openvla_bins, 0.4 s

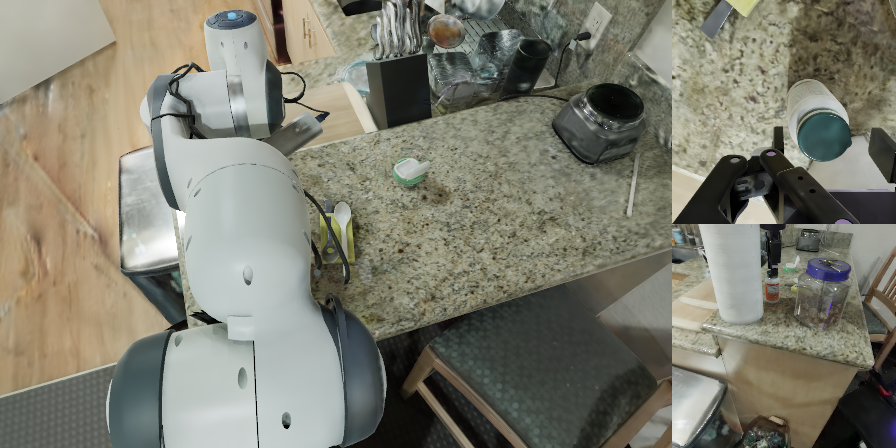R -145 -89 877, 0 55 83, -72 57 -38, 64. Camera 804, 0 -54 -84

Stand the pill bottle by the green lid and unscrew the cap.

128 128 129 128 128 128 186
